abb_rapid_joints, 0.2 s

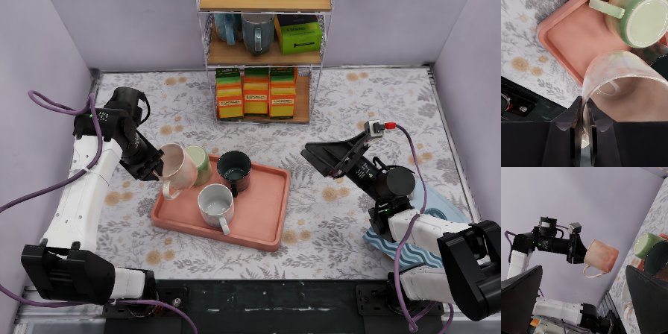R joints 19 73 18 74 -29 81, 271 -89 266, 62 73 28, 42 -1 -91, 90. L joints -6 78 83 -80 -3 -51, 241 260 217, 26 3 -96, 69 -71 16, 5. Camera -185 26 975, 50 2 -86, 0 -100 -3
T_ROB_R: MoveAbsJ [19.2,73.1,17.5,74.2,-28.7,81.0], vmax, fine, tool0;
T_ROB_R: g_MoveTo 90.4;
T_ROB_L: MoveAbsJ [-6.4,77.7,82.7,-79.8,-3.1,-50.7], vmax, fine, tool0;
T_ROB_L: g_MoveTo 5.0;

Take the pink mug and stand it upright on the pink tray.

T_ROB_L: MoveAbsJ [-10.4,79.1,83.9,-80.9,-13.2,-51.2], vmax, fine, tool0;
T_ROB_L: g_MoveTo 0.0;
